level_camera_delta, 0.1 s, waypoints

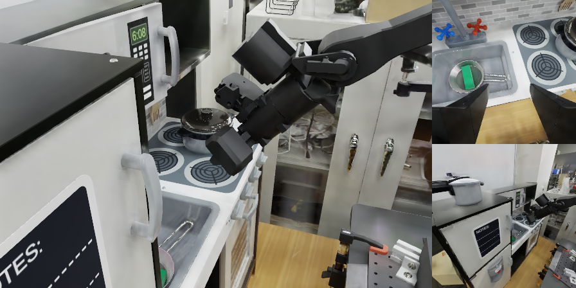R 15 333 553, -58 74 34, 51 1 86, 50. Camera 477, 0 50 87, 100 0 0

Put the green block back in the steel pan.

R510491503501501500499
